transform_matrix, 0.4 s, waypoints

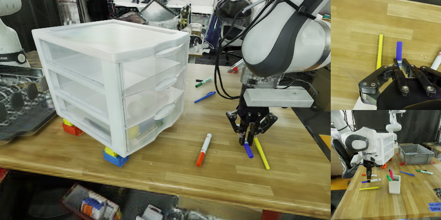R 458 106 42, -15 7 -99, 47 88 -1, 13. Camera 182 519 415, 75 -39 -54, -45 -89 3
matrix: -0.871 0.468 -0.147 0.458 0.463 0.884 0.066 0.106 0.161 -0.011 -0.987 0.042; gripper: 0.013

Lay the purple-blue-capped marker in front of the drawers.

matrix: -0.628 0.770 -0.112 0.455 0.758 0.638 0.137 0.151 0.177 0.001 -0.984 0.024; gripper: 0.000
